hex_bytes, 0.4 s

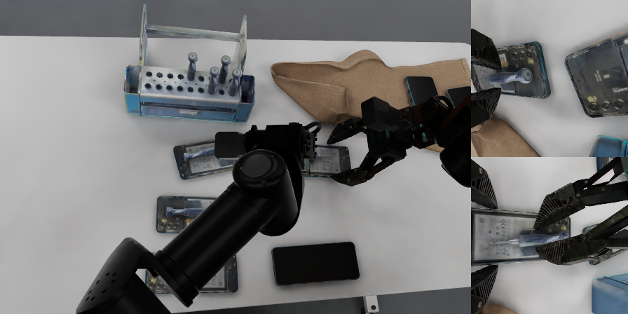R 338 882 387, -53 85 0, 0 0 100, 74. L 283 858 387, 47 83 30, -1 -34 94, 26. Camera 889, 14 91 39, 99 -15 0

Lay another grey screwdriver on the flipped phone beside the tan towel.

80080080080080080000E7AA8466847E37F78A9B6A
